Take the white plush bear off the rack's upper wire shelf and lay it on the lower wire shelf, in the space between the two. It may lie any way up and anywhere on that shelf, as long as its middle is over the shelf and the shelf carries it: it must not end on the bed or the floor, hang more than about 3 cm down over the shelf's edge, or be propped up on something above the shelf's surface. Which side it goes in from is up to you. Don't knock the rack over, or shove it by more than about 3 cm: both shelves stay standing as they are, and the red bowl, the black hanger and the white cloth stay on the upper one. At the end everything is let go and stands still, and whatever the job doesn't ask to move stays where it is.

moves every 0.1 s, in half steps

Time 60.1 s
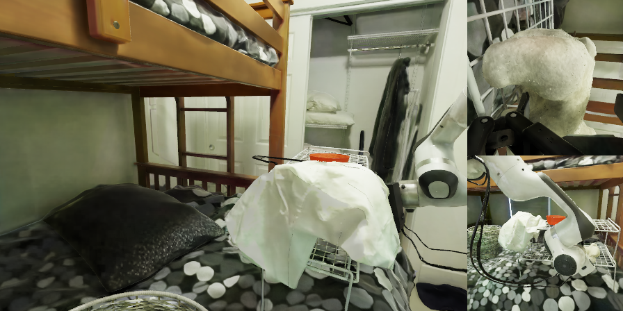C512 R603584468423527557478404516088e637480350

R540492452
R555486437
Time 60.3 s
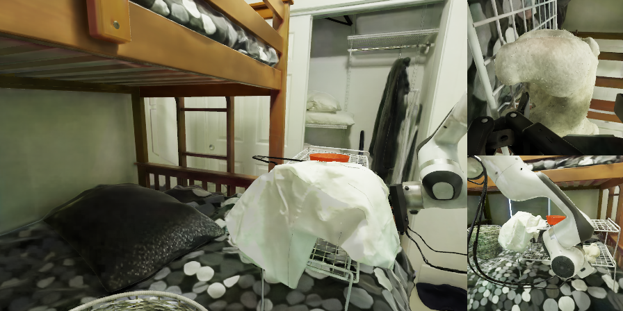C512 R605585466423527558478404517088e637479349

R548482442
R555478438
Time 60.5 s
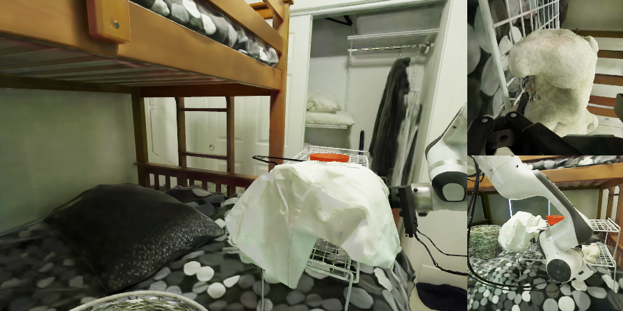C512 R610585462424528559478404517088e639478347

R553476439
R554476441503494504500
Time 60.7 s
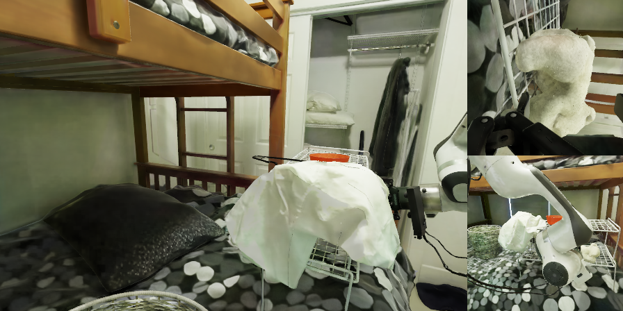C512 R614584459424528559478404517088e640476345

R545478449503496504500
R538478454
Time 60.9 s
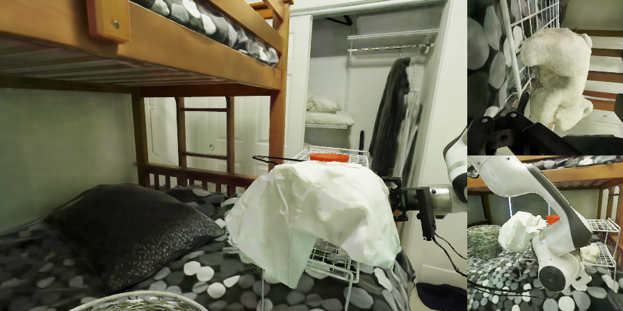C512 R618583456424527559479404517088e642474344

R529480460
R522480465502494502500
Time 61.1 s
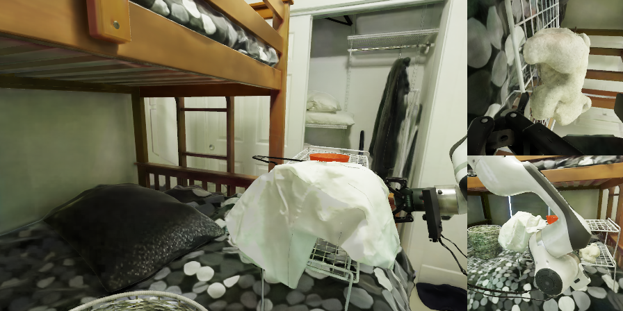C512 R620583453424527559479404517088e643473343

R519480470502494502500
R517482474502494502500
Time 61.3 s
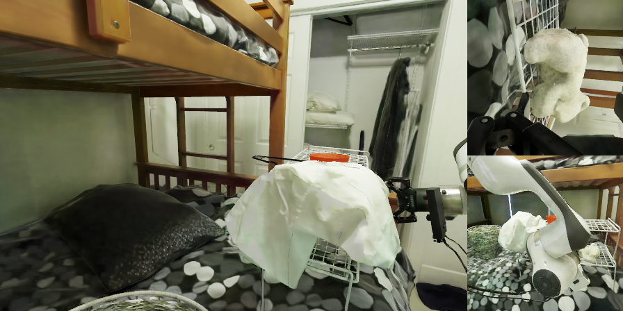C512 R621582452424527559479404516088e644473342

R518482476502494502500
R516484479502494502500
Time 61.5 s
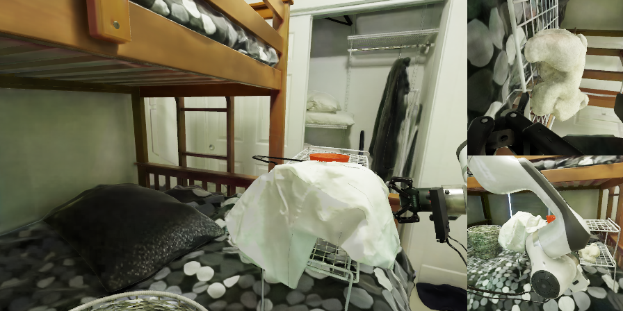C512 R623582451424527559479404516088e644472341

R516484479500494502500
R515484481
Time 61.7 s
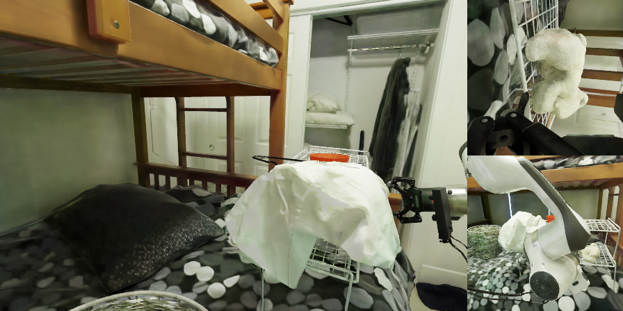C512 R624581450424527559479404516088e645472340

R509486484
R506486487
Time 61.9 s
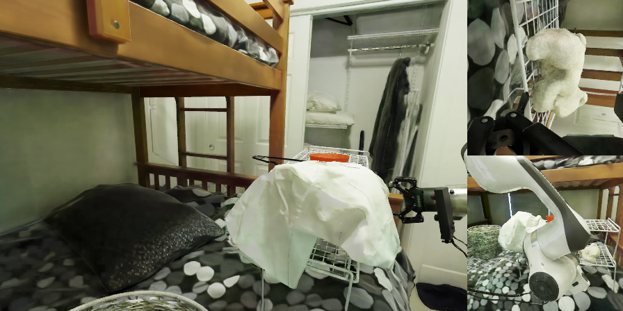C512 R624581450424527559478404516088e645472340

R502488487
R502488489
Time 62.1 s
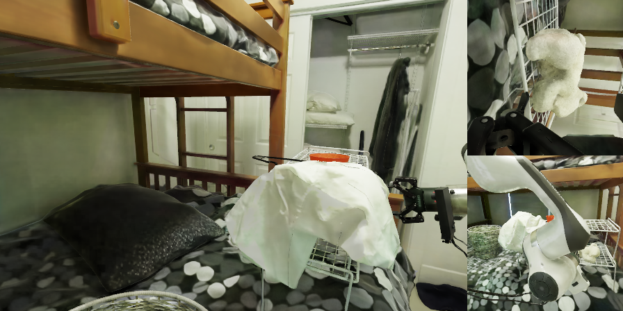C512 R624581449423527558478404516088e645472340

R502488489
R503490493
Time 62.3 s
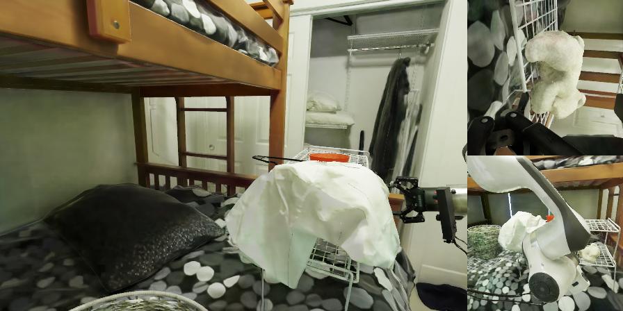C512 R625580449423527558478404516088e645471340

R501492496
R498496498
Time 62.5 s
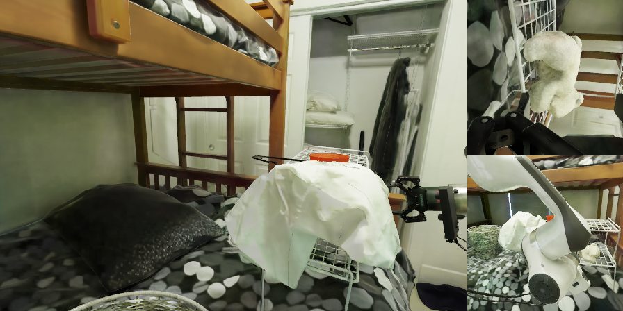C512 R625580448422526557479403515088e646471339

R496498499
R496500501
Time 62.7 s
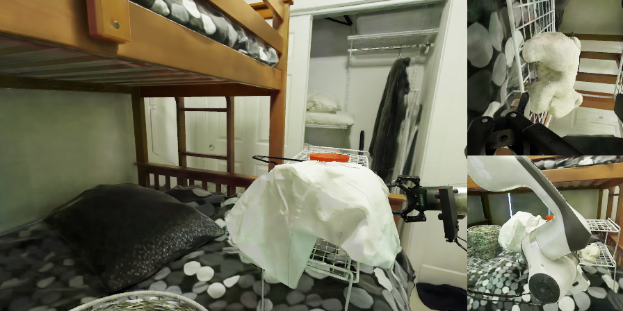C512 R625579448422526557479403515088e646471339

hold
hold
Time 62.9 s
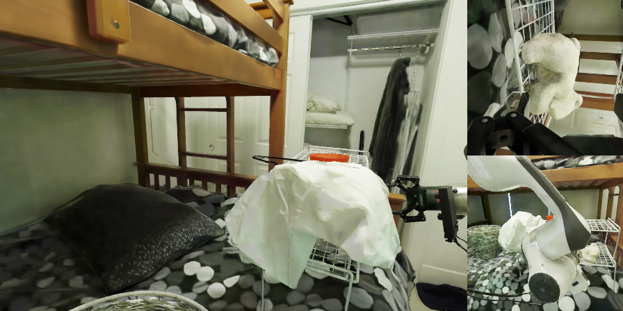C512 R625579448422526557479403515088e646471339

hold
hold
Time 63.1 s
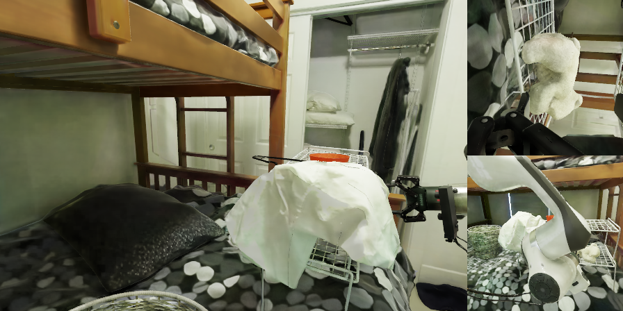C512 R625579448422526557479403516088e646471339

hold
hold
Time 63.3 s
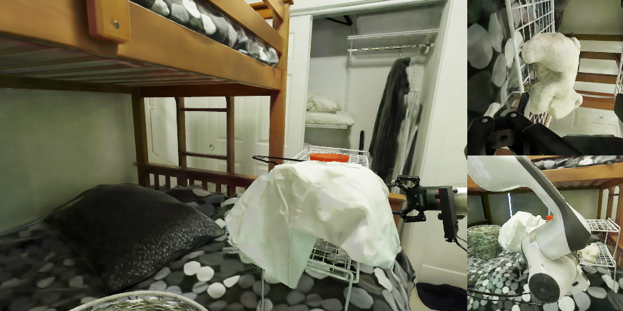C512 R625579448422526557479403516088e646471339

hold
hold
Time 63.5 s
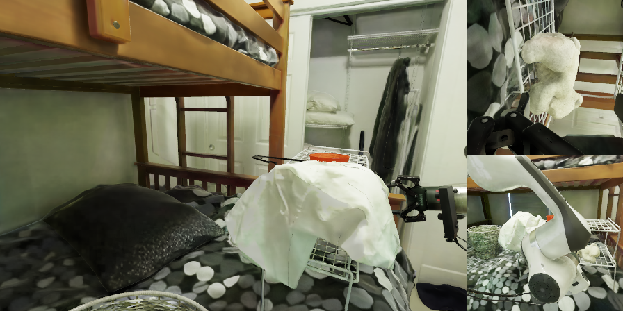C512 R625579448422526557479403516088e646471339

hold
hold
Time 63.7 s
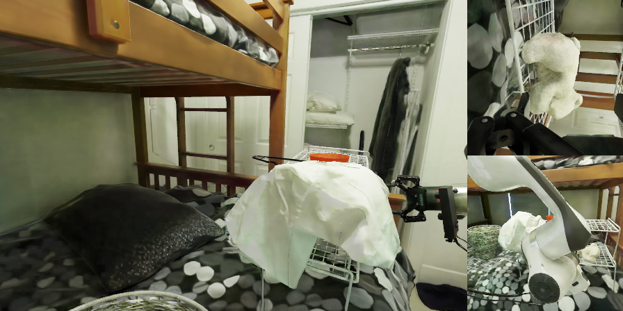C512 R625579448422526557479403516088e646471339

hold
hold
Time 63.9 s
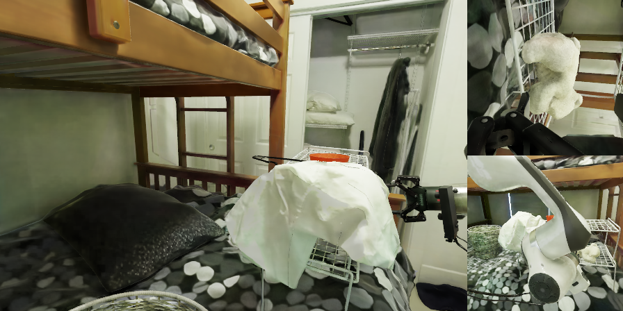C512 R625579448422526557479403516088e646471339

hold
hold
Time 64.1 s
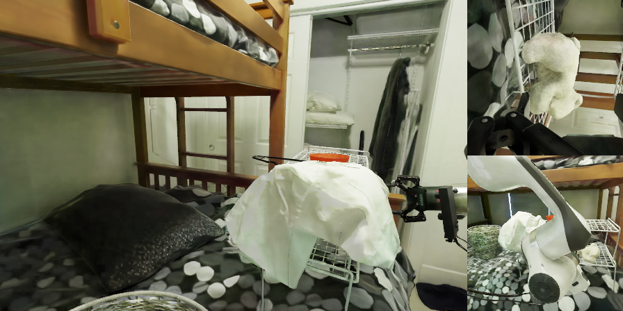C512 R625579448422526557479403516088e646471339

done
